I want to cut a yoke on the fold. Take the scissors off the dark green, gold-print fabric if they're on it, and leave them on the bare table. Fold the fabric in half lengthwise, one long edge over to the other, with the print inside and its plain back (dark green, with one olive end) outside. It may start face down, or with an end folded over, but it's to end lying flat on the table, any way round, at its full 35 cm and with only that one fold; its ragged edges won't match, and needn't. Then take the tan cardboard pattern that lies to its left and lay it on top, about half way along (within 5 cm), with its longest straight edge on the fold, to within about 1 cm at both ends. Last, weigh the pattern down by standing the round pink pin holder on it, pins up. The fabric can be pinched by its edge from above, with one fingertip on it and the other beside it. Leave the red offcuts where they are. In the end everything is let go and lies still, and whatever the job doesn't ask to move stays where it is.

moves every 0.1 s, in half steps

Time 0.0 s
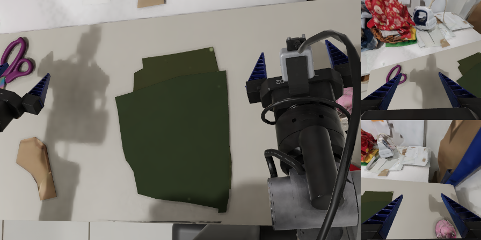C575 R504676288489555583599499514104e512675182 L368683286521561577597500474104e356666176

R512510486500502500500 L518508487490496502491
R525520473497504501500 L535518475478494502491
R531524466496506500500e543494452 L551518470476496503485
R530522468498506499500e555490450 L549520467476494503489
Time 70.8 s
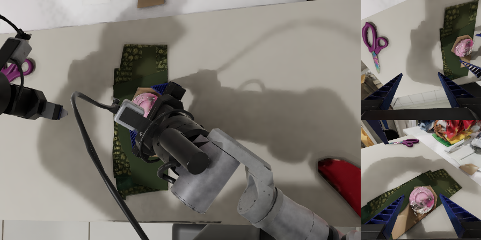C575 R425700266432561541551500586095e519670197 L379683265500600500597500476100e339606220

R501472498500500500508e511488522
R501472498498500499508
R498472499
R500476500
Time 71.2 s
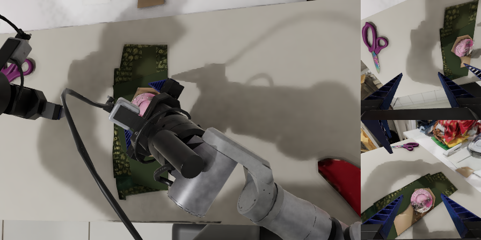C575 R425695266432561541551500586102e520668201 L379683265500600500597500476100e339606220

R499480497
R501484498
R500488500
R500490500
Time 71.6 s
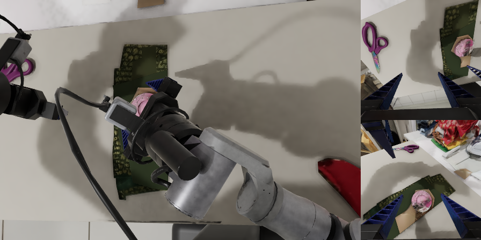C575 R425691266432561541551500586102e520667202 L379683265500600500597500476100e339606220

R501490498
R499490497e507492513
R500492500e507492513
hold
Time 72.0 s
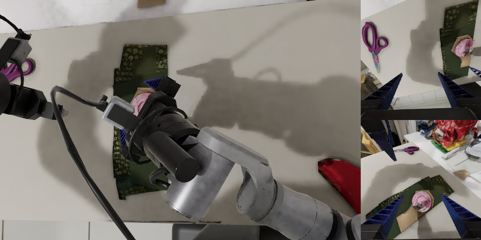C575 R425689266432561541551500586102e521666204 L379683265500600500597500476100e339606220

hold
hold
hold
hold
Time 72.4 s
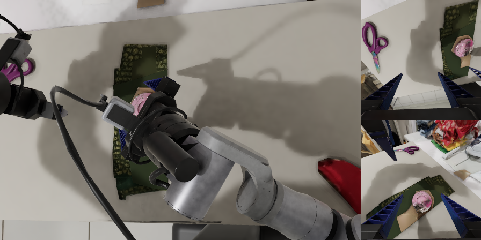C575 R425689266432561540551500586102e521666204 L379683265500600500597500476100e339606220

hold
hold
hold
hold
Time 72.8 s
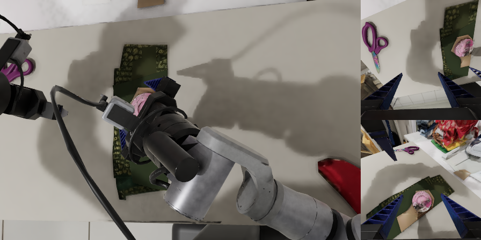C575 R425689266432561540551500586102e521666204 L379683265500600500597500476100e339606220

hold
hold
hold
hold
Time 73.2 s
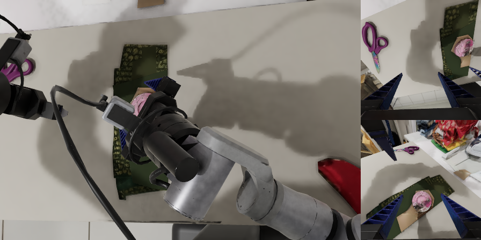C575 R425689266432561540551500586102e521666204 L379683265500600500597500476100e339606220

done
